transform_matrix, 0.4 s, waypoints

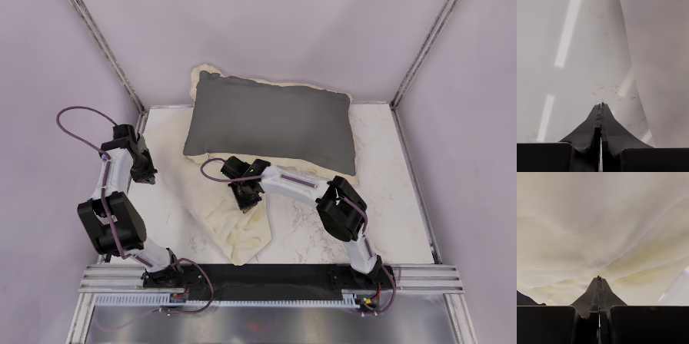R 215 78 79, 11 30 -95, 44 -87 -22, 0. L 307 402 124, 27 9 -96, 37 -93 2, 0. Camera -141 -14 977, 49 4 -87, 1 -100 -4
right matrix: 0.891 0.441 0.109 0.215 0.394 -0.870 0.295 0.078 0.225 -0.220 -0.949 0.079; gripper: 0.000
left matrix: 0.888 0.374 0.268 0.307 0.363 -0.927 0.092 0.402 0.283 0.015 -0.959 0.124; gripper: 0.000

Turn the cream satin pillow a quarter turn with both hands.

right matrix: 0.976 0.193 0.097 0.142 0.155 -0.938 0.309 0.140 0.151 -0.287 -0.946 0.103
left matrix: 0.851 0.321 0.416 0.438 0.274 -0.947 0.170 0.481 0.448 -0.031 -0.894 0.124
